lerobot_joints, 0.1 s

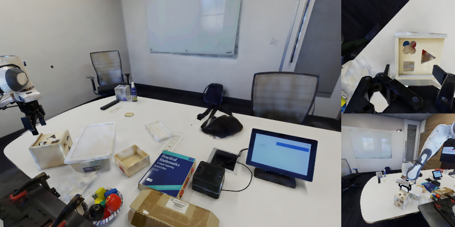R joints 46 21 -1 -135 -1 156 93, 360 363 214, 0 0 -100, 75 67 0, 87. Camera 47 -533 647, 78 42 -46, 47 -88 -3
{"j1.pos": 45.7, "j2.pos": 21.3, "j3.pos": -0.7, "j4.pos": -134.7, "j5.pos": -0.9, "j6.pos": 155.9, "j7.pos": 92.8, "grip.pos": 99}

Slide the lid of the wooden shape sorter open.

{"j1.pos": 45.8, "j2.pos": 21.4, "j3.pos": -0.7, "j4.pos": -134.7, "j5.pos": -0.9, "j6.pos": 155.9, "j7.pos": 92.8, "grip.pos": 95}
